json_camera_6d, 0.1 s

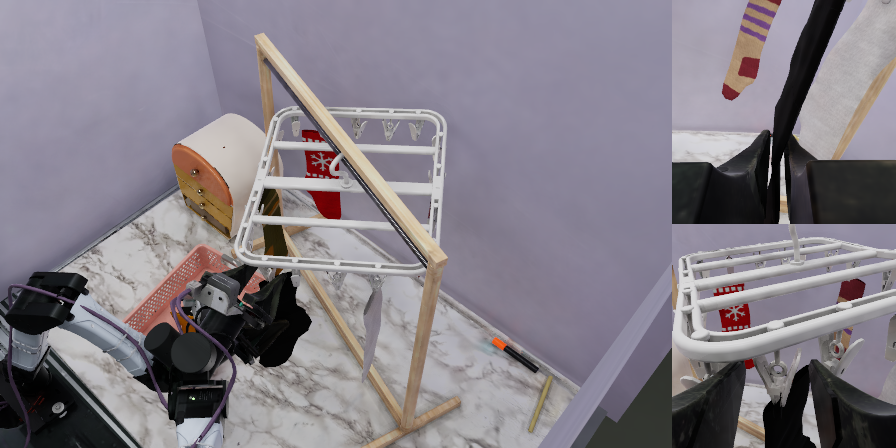R -115 77 1134, 49 -83 24, 85 40 -36, 49. L -103 174 1252, 79 -61 0, 33 44 -84, 12. Camera 1371, 0 -65 -76
{"right": {"position": [-0.115, 0.077, 1.134], "rotation": [-0.203, -0.384, -0.901, 0.845, 0.396, -0.359], "gripper": 0.049}, "left": {"position": [-0.103, 0.174, 1.252], "rotation": [-0.511, -0.661, -0.549, 0.333, 0.436, -0.836], "gripper": 0.012}}

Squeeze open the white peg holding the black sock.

{"right": {"position": [-0.115, 0.076, 1.134], "rotation": [-0.203, -0.384, -0.901, 0.845, 0.396, -0.359], "gripper": 0.050}, "left": {"position": [-0.103, 0.174, 1.253], "rotation": [-0.510, -0.662, -0.549, 0.333, 0.437, -0.835], "gripper": 0.000}}
